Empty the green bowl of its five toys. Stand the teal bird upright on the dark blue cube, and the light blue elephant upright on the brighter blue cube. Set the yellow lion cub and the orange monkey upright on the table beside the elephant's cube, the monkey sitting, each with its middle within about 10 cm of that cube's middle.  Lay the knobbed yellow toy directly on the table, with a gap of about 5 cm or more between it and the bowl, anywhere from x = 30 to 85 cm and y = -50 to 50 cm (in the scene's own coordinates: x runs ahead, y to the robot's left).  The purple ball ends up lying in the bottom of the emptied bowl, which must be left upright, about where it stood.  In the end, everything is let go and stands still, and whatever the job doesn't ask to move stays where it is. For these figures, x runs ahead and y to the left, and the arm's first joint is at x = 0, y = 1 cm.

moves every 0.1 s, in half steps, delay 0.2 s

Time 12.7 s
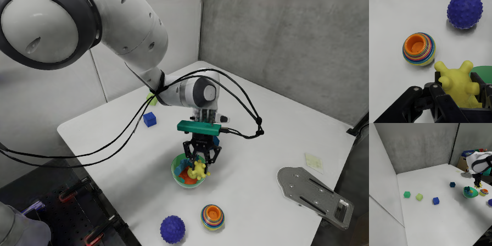C543 R522649347495581442409520536043e452520328

R581526491500498481490
R583534491500496481490
R589540491500496481490
R598546490501496479490
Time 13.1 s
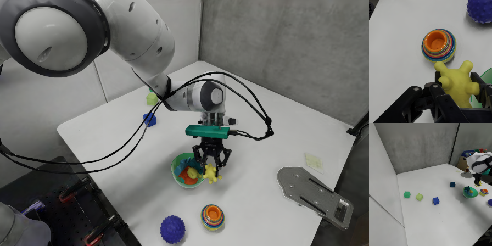C543 R532651344502580441411528536043e454523329

R580538493501496484490
R580548493502496482490
R582554493502496482490
R592562490502496480490
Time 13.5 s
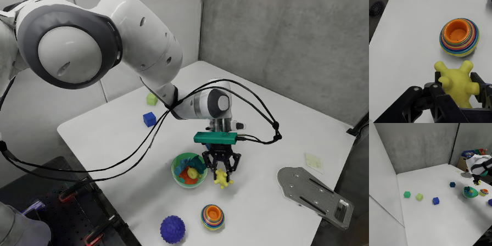C543 R542656341508579440413535535043e457529330

R574552493503498484490
R567560495502498486490
R558562498504496489490
R554562501504496489490
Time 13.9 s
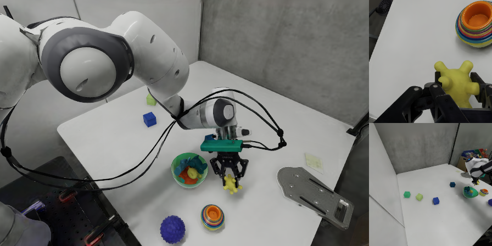C543 R551662339514578439416542535043e460537332

R548556501503496490490
R538550500502496492490
R531544502504496495490
R524538504504496495490
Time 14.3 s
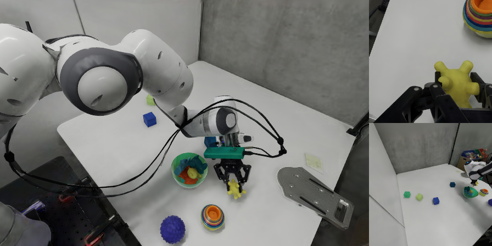C543 R556670339517577439418545535043e463544332

R522534503503496497490
R520526502503496497490
R520524502503496497490
R518524502505496497490
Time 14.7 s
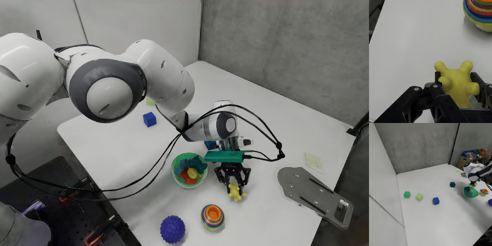C543 R557674339517577439418546534043e464548333

R516526501505496497490
R516526501505496497490
R516522501505498497490
R516518501505498497490
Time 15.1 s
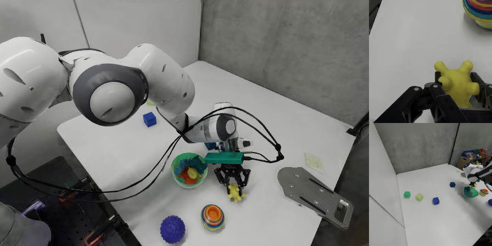C543 R557677339518577439418546534043e464551333

R516514501505496497490
R516510503505496497490
R514510502505496497490
R514508502
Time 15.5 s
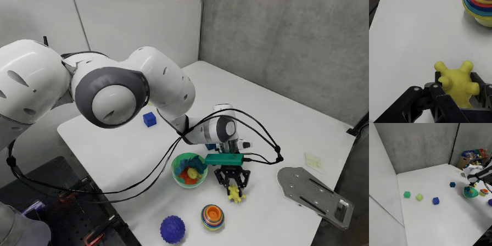C543 R558678339518577439418546534043e465552333

R513508500
R509506499
R504504499
hold
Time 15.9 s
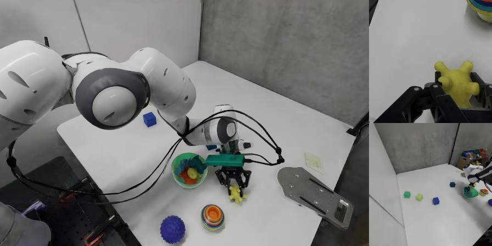C543 R559679339519578440418546534043e465552333

hold
hold
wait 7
R497502501500500500531
R497502501500500500531
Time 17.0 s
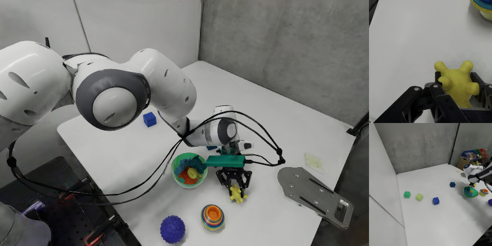C543 R560679339520578441418546534042e465552332

R497502501500500500531
R498500499500502500524
R501496496498502499515
R503496497498502499506
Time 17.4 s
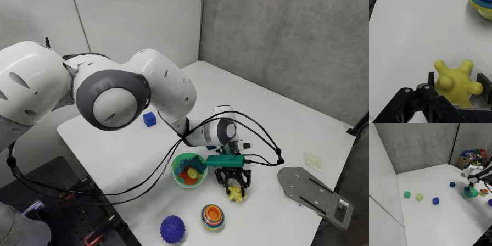C543 R559680339520578441418546534063e465552333

R501496496
R502496494
R500496494
R499496496
